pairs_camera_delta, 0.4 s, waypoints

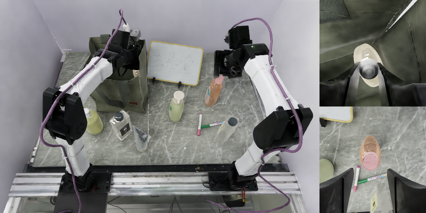R 272 -138 818, 0 -5 100, 100 4 0, 59. L -108 -197 866, 30 -29 91, 94 24 -24, 31. Camera 852, 4 -51 -86

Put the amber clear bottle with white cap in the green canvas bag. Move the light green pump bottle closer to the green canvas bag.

R: position x=+0 y=-11 z=-4 rotation rx=+2.5 ry=-0.9 rz=-0.2 grip=-1 | L: position x=+0 y=+9 z=+14 rotation rx=-2.2 ry=-1.1 rz=+1.1 grip=-31
